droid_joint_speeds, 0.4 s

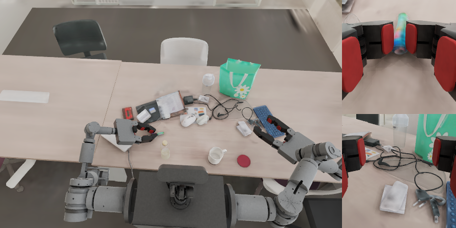R joints -15 50 33 52 -38 -123 48, 550 -522 194, 76 63 -18, 64 -77 4, 106. L joints -108 -78 91 -87 -66 83 65, 533 184 23, 26 -81 -53, -95 -30 -1, 23. Camera -147 21 1364, 53 3 -84, 6 -100 0

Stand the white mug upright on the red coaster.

[0.00, 0.00, 0.00, 0.00, 0.00, 0.00, 0.00, 0.00, 0.00, 0.00, 0.00, 0.01, 0.01, 0.00, 0.01, 1.00]
